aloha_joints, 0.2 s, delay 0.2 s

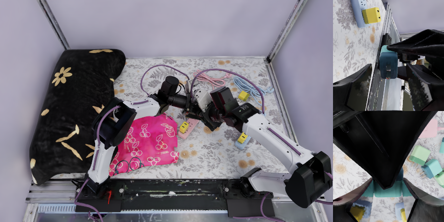R joints 31 71 56 -39 -4 -21, 259 -150 156, 48 36 -80, 76 -62 18, 41. L joints -39 122 77 23 60 -57, 280 -130 153, -18 -96 -21, -30 -15 94, 55. Camera -178 19 964, 51 1 -86, 0 -100 -1
[-0.682, 2.126, 1.345, 0.398, 1.040, -0.989, 0.63, 0.540, 1.233, 0.975, -0.687, -0.063, -0.372, 0.47]

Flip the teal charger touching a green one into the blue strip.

[-0.682, 2.126, 1.342, 0.398, 1.040, -0.991, 0.14, 0.540, 1.233, 0.975, -0.688, -0.063, -0.372, 0.34]
